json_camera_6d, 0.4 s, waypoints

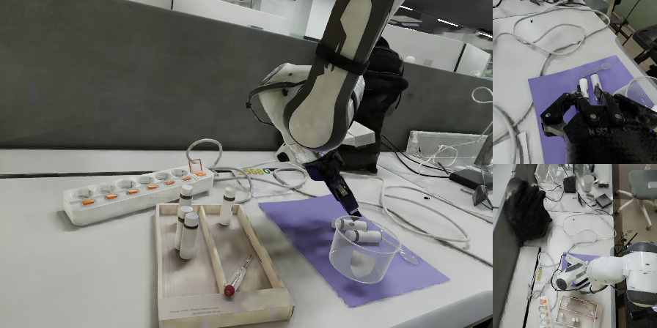R 231 101 682, 55 76 34, 7 37 -93, 39. Camera 350, 18 -92 -36
{"arm": {"position": [0.231, 0.101, 0.682], "rotation": [0.832, -0.534, -0.150, 0.068, 0.366, -0.928], "gripper": 0.039}}

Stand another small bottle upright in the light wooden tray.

{"arm": {"position": [0.229, 0.133, 0.699], "rotation": [0.817, -0.559, -0.140, 0.099, 0.375, -0.922], "gripper": 0.038}}
